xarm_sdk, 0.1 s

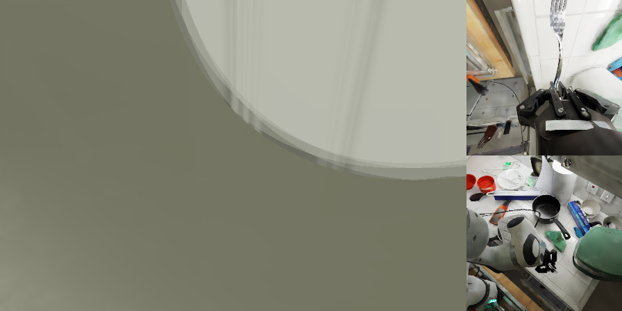R 304 -204 110, 4 -52 -85, 100 -5 8, 14. Camera -1058 1280 964, 31 -78 -54, -93 -37 0
arm.set_servo_cartesian([303.8, -204.0, 109.8, 174.9, 30.9, 84.6])
arm.set_gripper_position(145)

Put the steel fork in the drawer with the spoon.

arm.set_servo_cartesian([274.2, -229.5, 95.1, 178.4, 33.6, 86.0])
arm.set_gripper_position(0)
